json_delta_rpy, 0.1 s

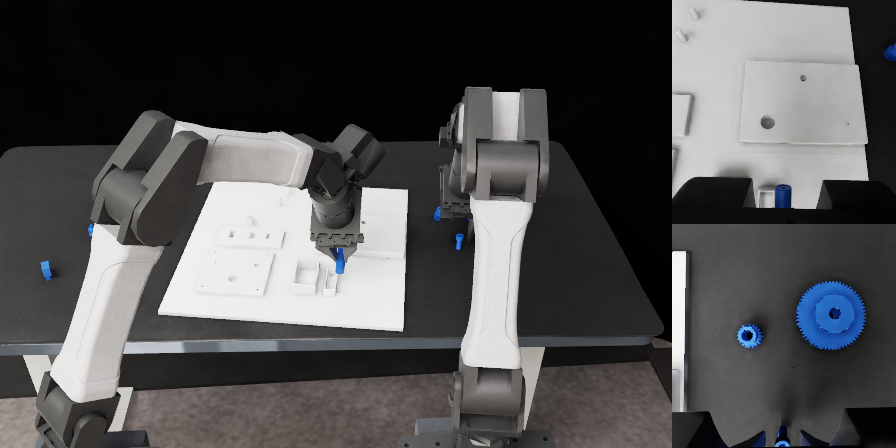R 430 -306 28, 37 -4 -93, -13 -99 0, 29. L 344 -93 59, 55 -14 -82, -16 -99 5, 12. Camera -542 -43 776, 81 -4 -59, -5 -100 0

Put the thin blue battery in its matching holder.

{"left": {"position": {"x": 0.5, "y": -0.3, "z": -2.0}, "rotation": {"roll": 0.1, "pitch": 0.1, "yaw": 0.0}, "grip": 0.00}}
